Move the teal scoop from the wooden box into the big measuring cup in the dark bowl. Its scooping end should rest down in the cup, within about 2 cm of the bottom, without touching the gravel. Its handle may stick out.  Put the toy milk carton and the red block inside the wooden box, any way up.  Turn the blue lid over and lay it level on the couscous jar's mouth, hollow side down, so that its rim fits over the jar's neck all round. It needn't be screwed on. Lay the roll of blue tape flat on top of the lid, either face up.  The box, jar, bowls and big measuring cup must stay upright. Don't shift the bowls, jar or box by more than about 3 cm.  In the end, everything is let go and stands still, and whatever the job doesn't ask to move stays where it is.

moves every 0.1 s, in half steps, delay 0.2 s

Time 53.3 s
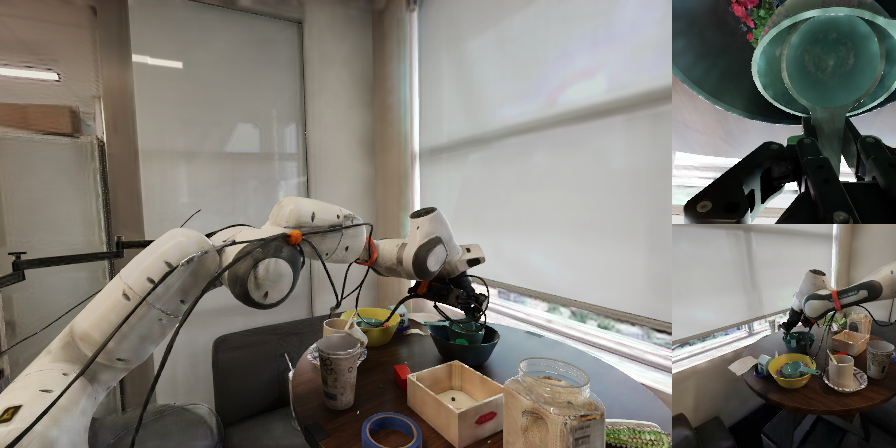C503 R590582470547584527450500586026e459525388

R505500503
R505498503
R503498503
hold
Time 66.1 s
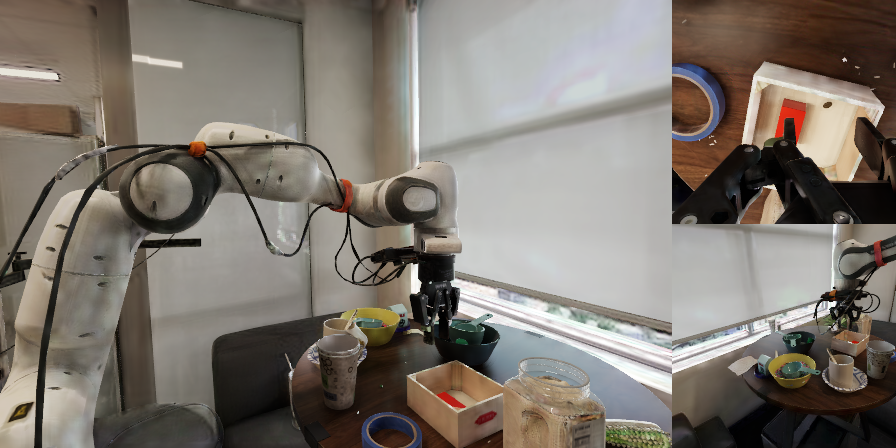C503 R545572415499600492576506565051e434498375

R524494675496410476519
R528496674496412476514
R531502677498412475511
R533506683498414473500
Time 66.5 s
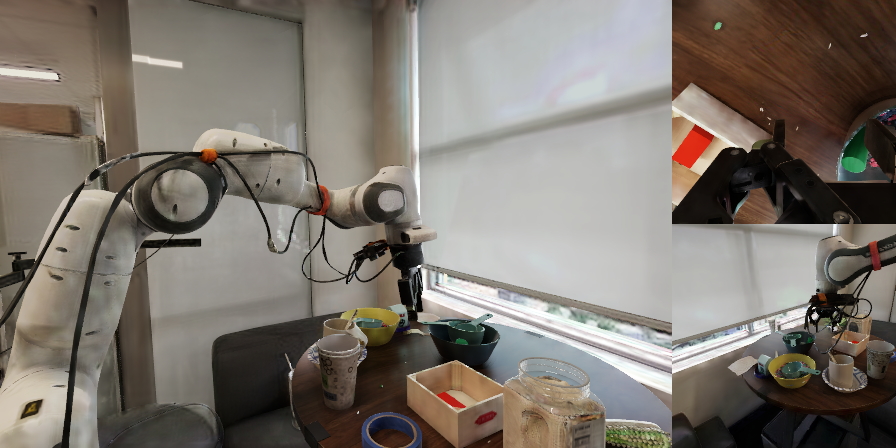C503 R542570444513599497539498592066e432498381

R534514687498416473500
R533518689498416475500
R534524691498418475500
R536528692500420475500
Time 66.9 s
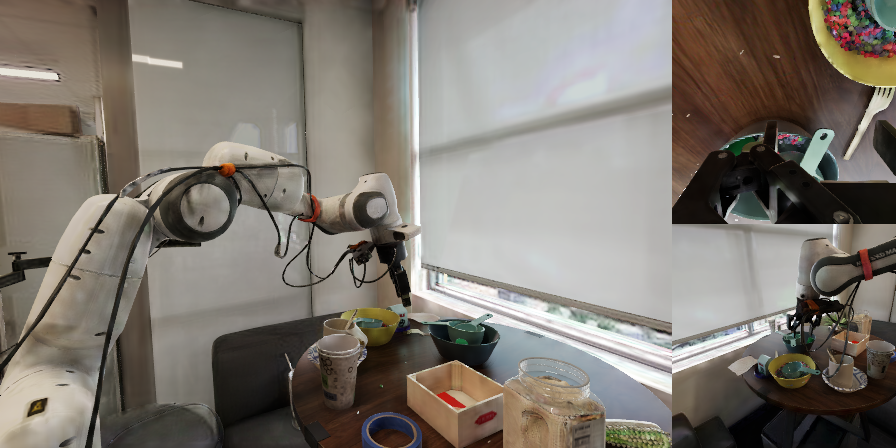C503 R541570471524597507495494600072e435502388

R540530678501428477500
R541530663501434478500
R543522623501450483500
R545516591500464487500
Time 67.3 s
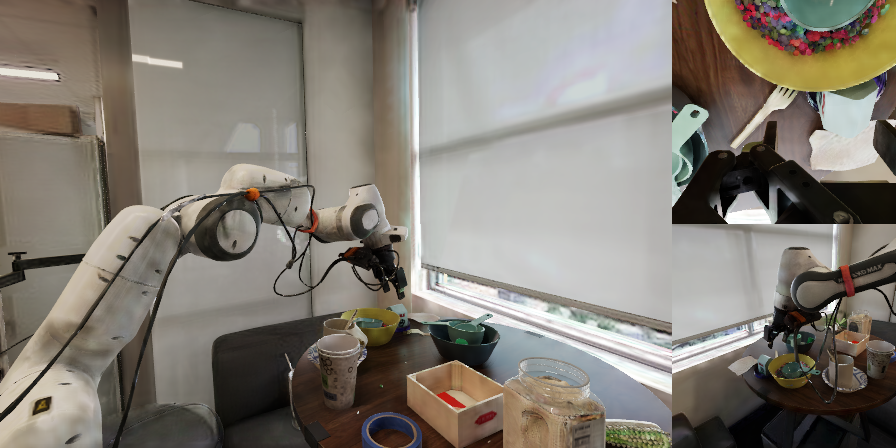C503 R540574498528594519455496589072e440511397

R543506553501482489500
R540502527500492494500
R535500510
R530500501
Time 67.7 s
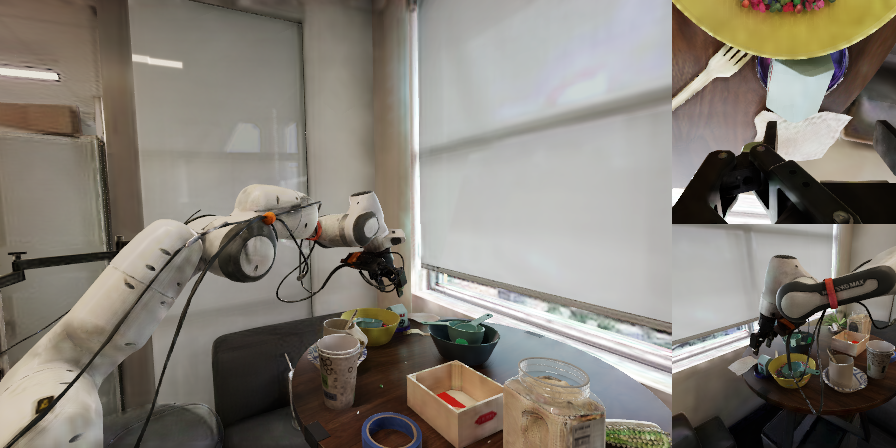C503 R542576512529592525438498579072e444520404

R525502498
R522504497
R520502498
R518496498
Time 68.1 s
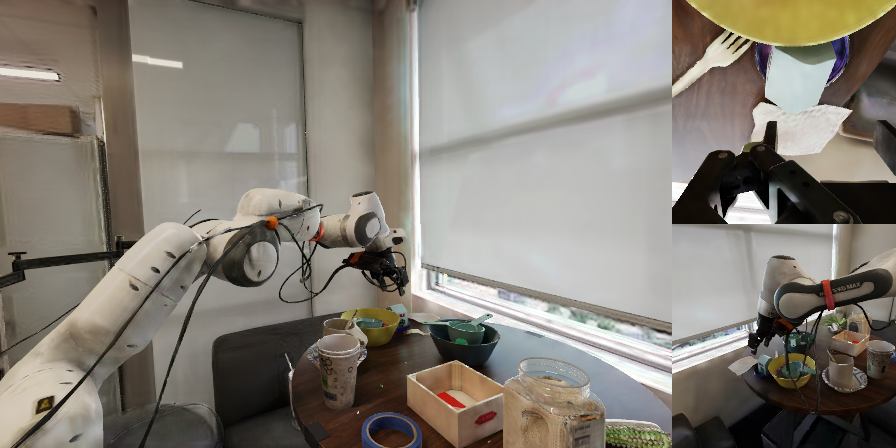C503 R543576513530592525437499578072e445523405

R514488497
R508486497
R502488499
R496494501
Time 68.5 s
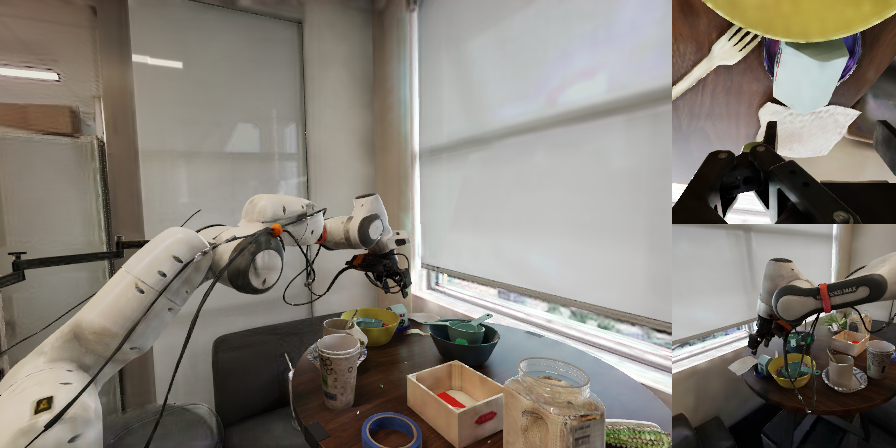C503 R546577513530592525438500578072e447525406

R494500502
R496502499
R497504499
R497504497
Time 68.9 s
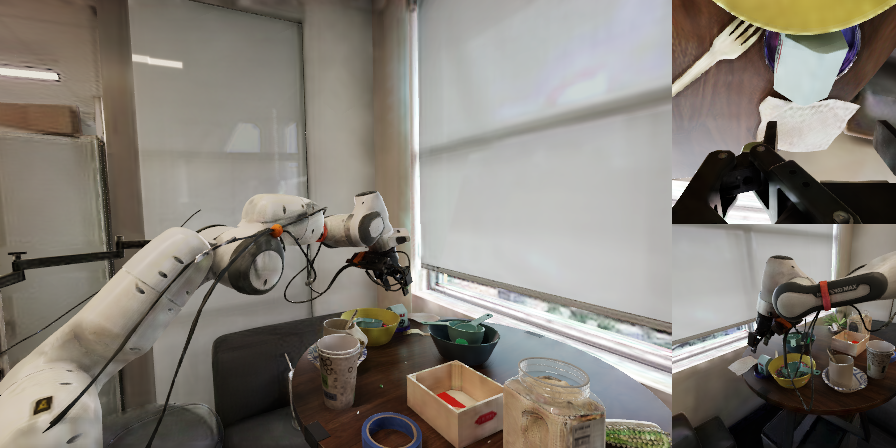C503 R546576513530592525438499578072e447526406

R497504497
R497502497
hold
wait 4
R499496498
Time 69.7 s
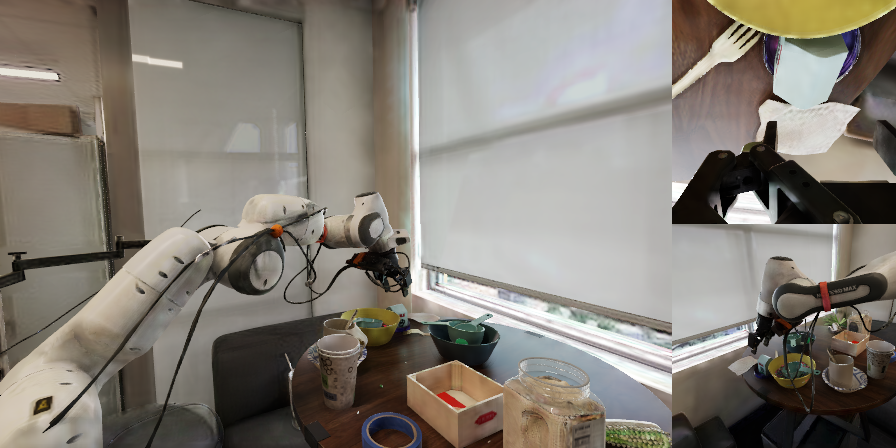C503 R546577513530592525438499578072e447526406

R499496498
R497512492498510501500
R496528487497518503500
R491558480494530506500
R489582474490536509500
R491582480492528507500
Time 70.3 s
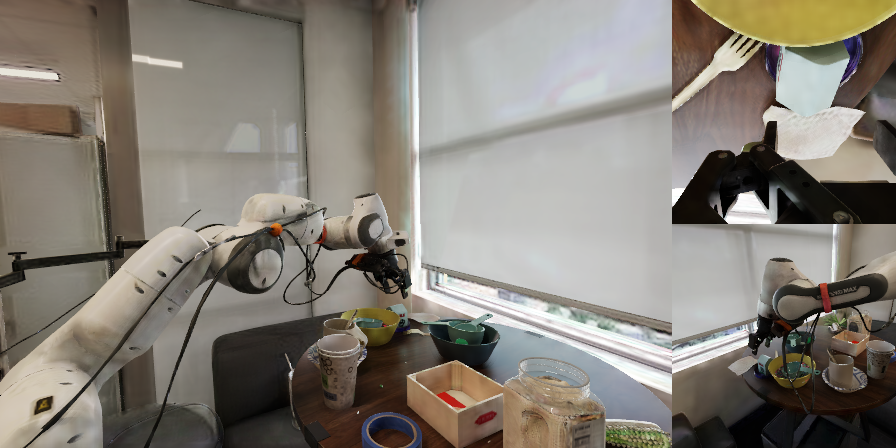C503 R545579511530593522442499582072e447525406

R494572489495516504500
R499546498498508501500
R504524505
R507510508
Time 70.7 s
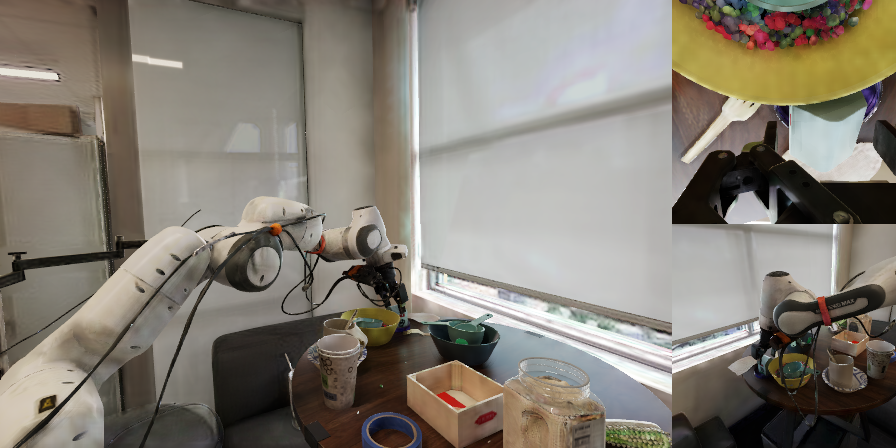C503 R543590508529595514454501589072e446525407

R506504511
R506504511
R506504511
R506504511
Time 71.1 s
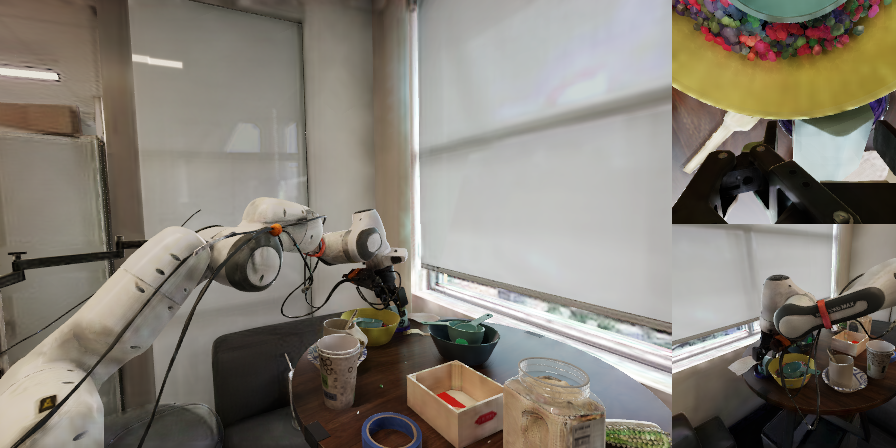C503 R543591507529595514455501589072e446525407

R505506509
R504506507
R504504505
R503502503
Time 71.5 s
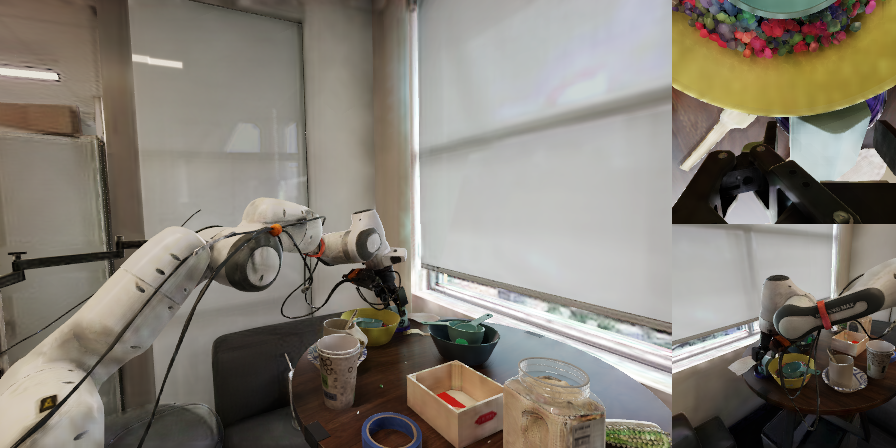C503 R543591508530594514455501589072e446525407

R503498503
R503496503
R503496503
hold
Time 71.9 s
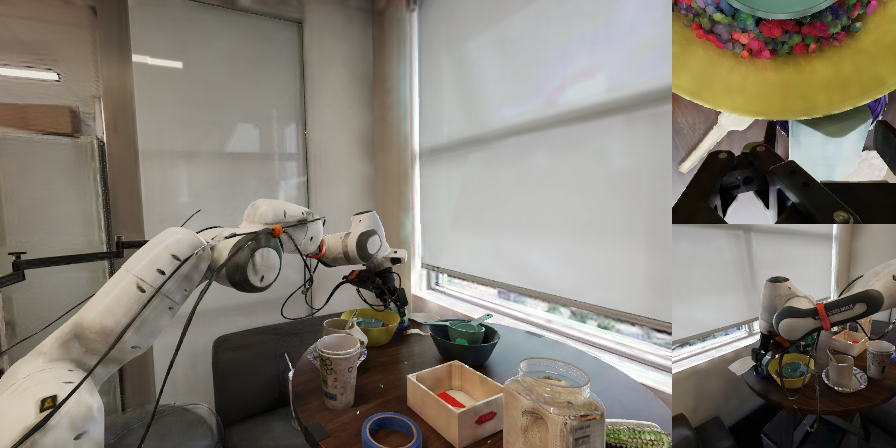C503 R544592508530594515455501589072e446526407

hold
hold
hold
hold
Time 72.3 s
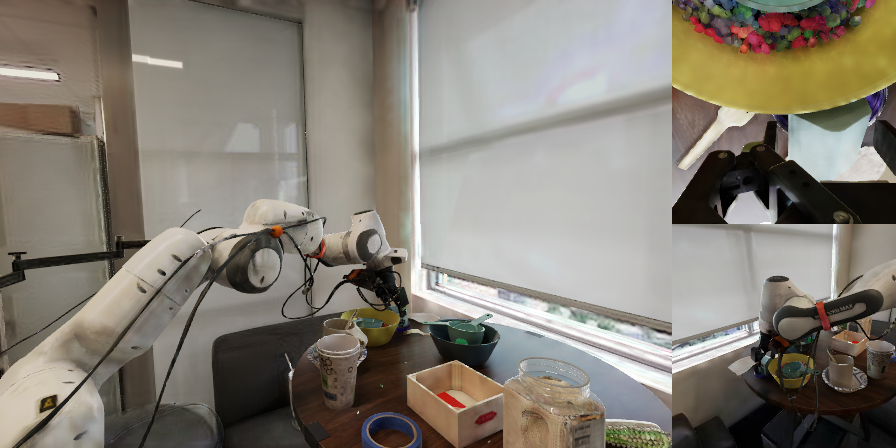C503 R544592509530594515455500589072e446526407

hold
R497500497
R497500497
R497500497499500503460
R497500497499500503460
